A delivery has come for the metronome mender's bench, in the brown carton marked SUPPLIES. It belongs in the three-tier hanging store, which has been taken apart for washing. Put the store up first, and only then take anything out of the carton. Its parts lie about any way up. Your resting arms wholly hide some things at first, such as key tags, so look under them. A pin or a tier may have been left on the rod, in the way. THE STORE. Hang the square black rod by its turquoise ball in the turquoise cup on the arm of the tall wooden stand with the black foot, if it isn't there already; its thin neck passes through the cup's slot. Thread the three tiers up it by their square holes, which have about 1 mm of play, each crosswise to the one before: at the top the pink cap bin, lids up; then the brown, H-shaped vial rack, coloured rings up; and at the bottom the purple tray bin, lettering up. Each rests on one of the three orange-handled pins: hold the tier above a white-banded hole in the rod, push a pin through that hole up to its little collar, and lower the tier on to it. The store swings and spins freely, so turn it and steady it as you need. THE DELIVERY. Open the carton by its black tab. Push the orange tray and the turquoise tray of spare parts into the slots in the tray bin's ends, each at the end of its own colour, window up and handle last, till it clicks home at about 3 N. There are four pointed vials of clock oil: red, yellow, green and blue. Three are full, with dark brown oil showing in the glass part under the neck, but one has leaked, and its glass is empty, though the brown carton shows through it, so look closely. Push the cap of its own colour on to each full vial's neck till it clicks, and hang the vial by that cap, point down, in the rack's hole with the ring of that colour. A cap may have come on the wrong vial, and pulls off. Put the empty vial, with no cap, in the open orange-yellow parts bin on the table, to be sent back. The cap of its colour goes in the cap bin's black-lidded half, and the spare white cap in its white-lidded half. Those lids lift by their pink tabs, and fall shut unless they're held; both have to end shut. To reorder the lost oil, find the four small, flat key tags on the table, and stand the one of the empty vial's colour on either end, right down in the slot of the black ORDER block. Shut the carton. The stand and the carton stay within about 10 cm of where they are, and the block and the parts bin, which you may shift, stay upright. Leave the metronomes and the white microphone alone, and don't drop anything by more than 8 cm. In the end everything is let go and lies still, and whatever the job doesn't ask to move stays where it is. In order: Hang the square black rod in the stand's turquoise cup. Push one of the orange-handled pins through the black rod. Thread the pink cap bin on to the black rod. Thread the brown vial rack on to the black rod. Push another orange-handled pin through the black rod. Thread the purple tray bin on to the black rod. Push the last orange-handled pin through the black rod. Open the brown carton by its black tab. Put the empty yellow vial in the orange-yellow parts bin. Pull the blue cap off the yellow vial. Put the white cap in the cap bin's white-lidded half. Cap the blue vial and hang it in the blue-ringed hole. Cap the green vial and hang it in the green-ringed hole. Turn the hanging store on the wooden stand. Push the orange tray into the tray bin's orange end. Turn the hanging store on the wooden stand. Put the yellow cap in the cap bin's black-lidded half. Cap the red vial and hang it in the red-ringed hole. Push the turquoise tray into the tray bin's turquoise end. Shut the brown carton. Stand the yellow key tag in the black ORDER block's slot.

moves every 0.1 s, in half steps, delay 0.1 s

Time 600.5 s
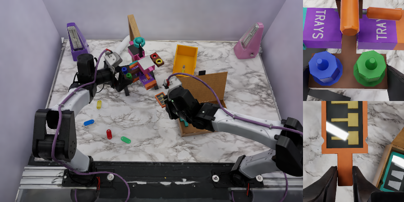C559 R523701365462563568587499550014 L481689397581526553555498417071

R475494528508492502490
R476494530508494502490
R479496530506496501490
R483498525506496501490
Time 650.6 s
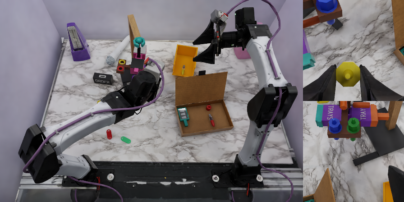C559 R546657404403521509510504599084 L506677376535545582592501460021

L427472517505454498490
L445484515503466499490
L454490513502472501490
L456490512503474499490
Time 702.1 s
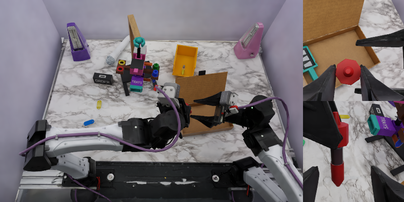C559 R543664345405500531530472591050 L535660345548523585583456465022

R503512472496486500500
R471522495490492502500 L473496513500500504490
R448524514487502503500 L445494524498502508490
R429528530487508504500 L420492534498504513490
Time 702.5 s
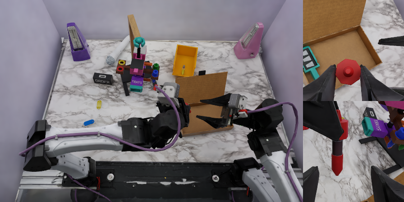C559 R545662342404498528528469591050 L533659346547523585583457466022

R443526539489514504500 L433498522498506513490
R451512554495524506500 L437512518497510519490
R448492555500526509500 L443530516495514524490
R435480555503524513500 L432538524493514528490
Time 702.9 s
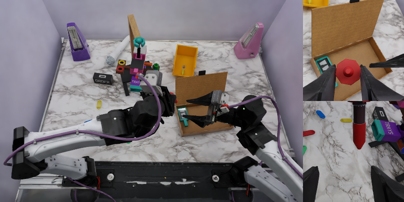C559 R534666346404500530529476593050 L521654352545523586585458467022

R449472539506520514500 L448532514493512523490
R452466548508522515500 L453516510496516518490
R449458548509524518500 L454510511496516518490
R432454547511520519500 L442504522496516518490
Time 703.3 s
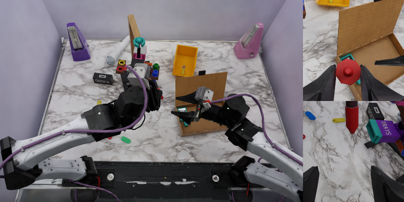C559 R525670351407502537535478591050 L510654357544528585587465467022

R446460536507516517500 L456500516498514513490
R449460539507518517500 L458496513498518513490
R446454540508520520500 L459492515498520513490
R427452544510518521500 L445488524497518514490
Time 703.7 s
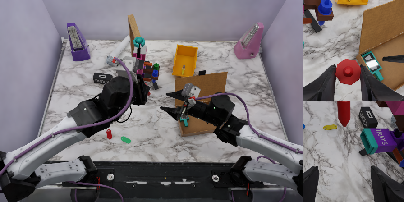C559 R515670356410501543542478588050 L499655361543532585589471466022

R420462545507518521500 L438488530497518514490
R422464548505520521500 L445492526496522516490
R426456546506522523500 L451500527496524516490
R424452545506522523500 L458502530496526518490
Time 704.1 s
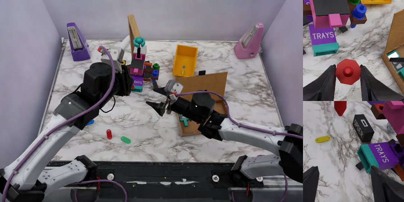C559 R503672362413500549548479585050 L484653368539537584592477468022

R422452544506520523500 L466502537496528518490
R425458543505520522500 L473502540496528516490
R425462543505520522500 L481506547496526516490
R424466540503520521500 L488508552496526516490
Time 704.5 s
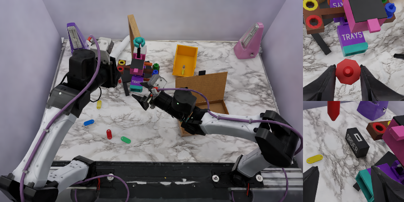C559 R490671369418496557556480580050 L474654375538543582592485465022

R428468538504518520500 L494506557499524515490
R454476524503512517500 L503508571502522514490
R483484512501508512500 L510508579505518516490
R502490501500504509500 L515506586507516517490
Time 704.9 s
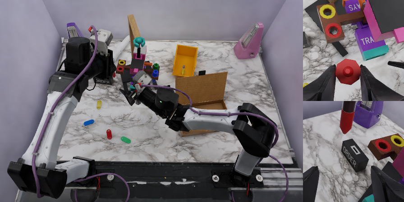C559 R480672374422494563563481576050 L470656385539549578591492460022

R502488496502502510500 L515498572510512512490
R500486496502500510500 L519500565509512509490
R498486495502498510500 L521500557508510506490
R499488493500498509500 L522498555509510504490
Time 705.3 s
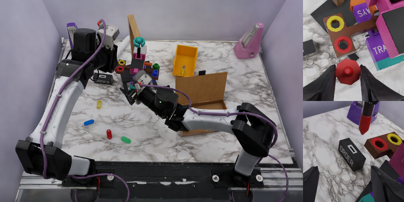C559 R480672375424493564564481574050 L471660393538553575590498456022

R499488493500498509500 L523502552507510504490
R499488493500498509500 L523502543505508503490
R499490493501498507500 L523496538506508501490
R499494493 L522494536506508501490
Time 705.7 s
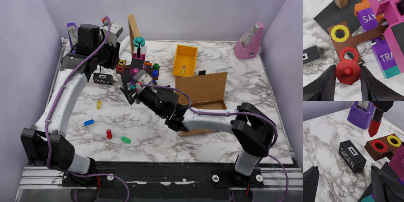C559 R480671375424492564565483574050 L471662399538556574589501454022

R499500493 L522496533506506501490
R498504495 L522498533506506501490
R499504497 L522502531504506500490
L522498529506506501490
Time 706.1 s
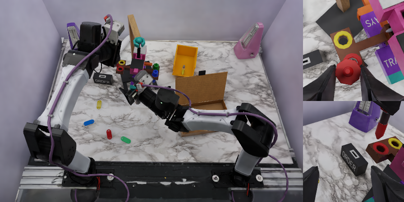C559 R480670374424490564565484575050 L472663401538557573588502453022

L522494524507506499490
L520490519508506497490
L521488517508506497490
L521488517508506497490
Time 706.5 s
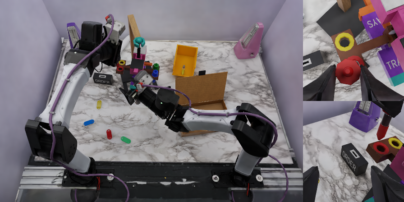C559 R480670374424490564565484575050 L472664402537558573588503452022

L521488517508506497490
L520488514506504496490
L515492510504504497490
L509494504
